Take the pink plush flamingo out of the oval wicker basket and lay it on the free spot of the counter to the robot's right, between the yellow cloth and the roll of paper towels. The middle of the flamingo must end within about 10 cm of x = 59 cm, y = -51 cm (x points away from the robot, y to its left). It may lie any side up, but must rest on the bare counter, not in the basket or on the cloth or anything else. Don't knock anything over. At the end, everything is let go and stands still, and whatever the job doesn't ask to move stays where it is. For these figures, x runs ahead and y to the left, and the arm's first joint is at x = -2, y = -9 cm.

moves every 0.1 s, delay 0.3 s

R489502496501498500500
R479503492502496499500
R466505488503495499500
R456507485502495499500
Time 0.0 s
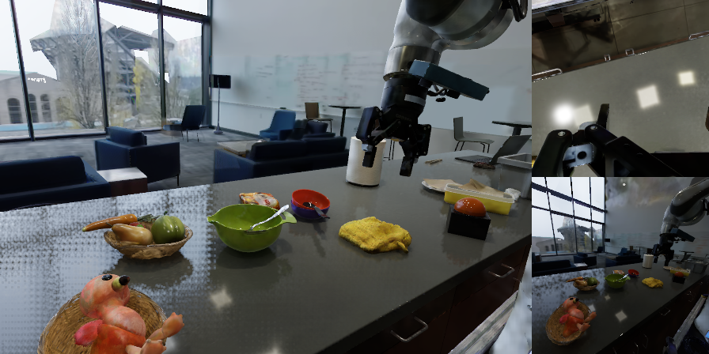C516 R558540394483596477408476468087e639453313

R452507484502496499500
R451507484501496499500
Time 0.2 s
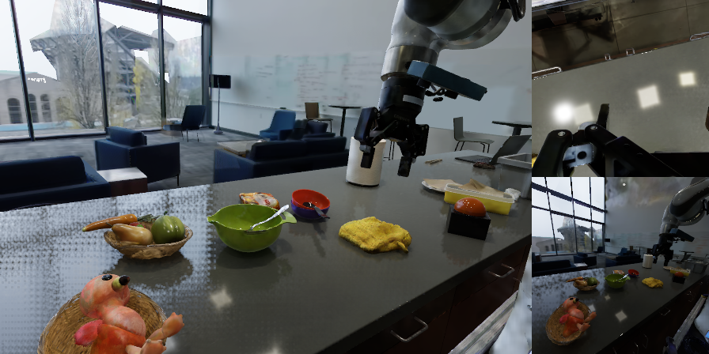C516 R556540393484596478409477465087e639452313

R450505485501496499500
R449505486501496499500
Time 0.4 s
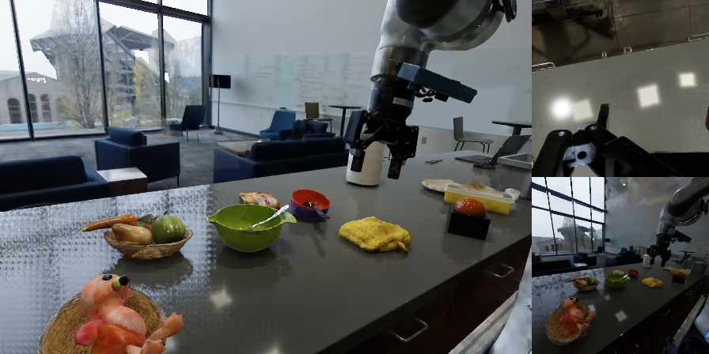C516 R549542390486597480411479460087e638451316

R449505486501496499500
R448505485501496499500
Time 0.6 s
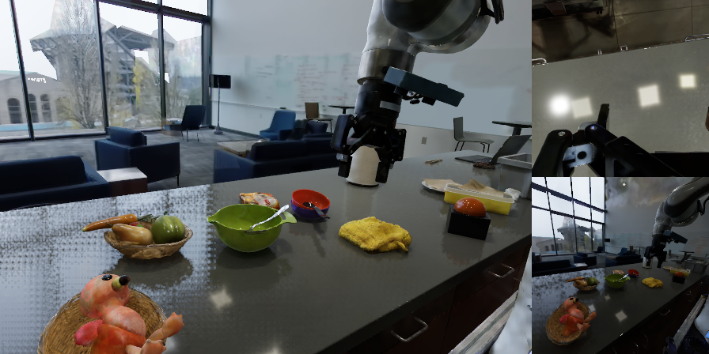C516 R543543388487597481412480457087e636449319

R448506484500497499500
R448506484500497500500
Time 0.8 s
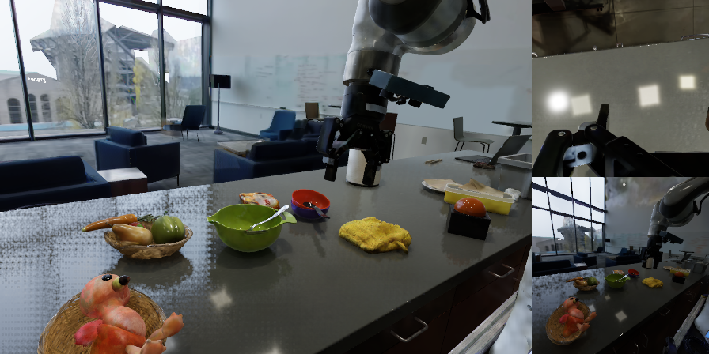C516 R538544386488598482413481455087e634447321

R448506484500497500500
R448506483500496500500
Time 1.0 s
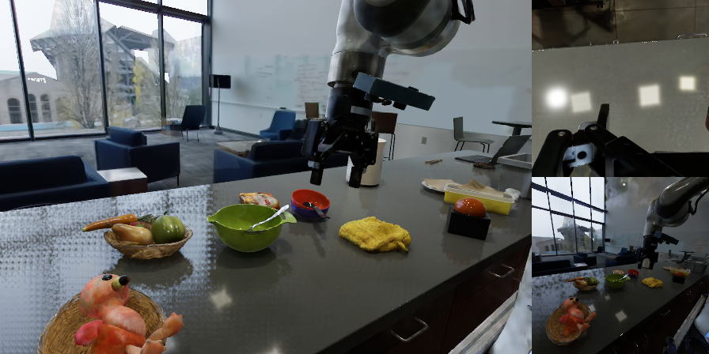C516 R532545384490598484414483451087e630445324

R448507483501496499500
R448507483501496499500
